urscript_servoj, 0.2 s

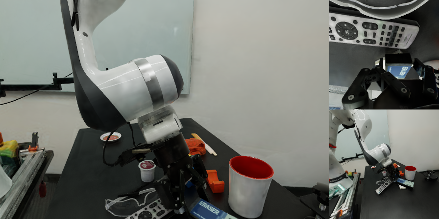R joints 20 31 -44 -132 -101 178 146, 487 -213 30, 27 -46 -85, 87 50 0, 68. Camera 322 -488 346, 31 91 -28, 95 -32 0
servoj([0.3464, 0.5457, -0.7708, -2.3051, -1.7663, 3.1101, 2.5407])
rq_move(56)

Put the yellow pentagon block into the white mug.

servoj([0.3723, 0.5230, -0.7917, -2.3295, -1.7267, 3.1001, 2.4933])
rq_move(55)
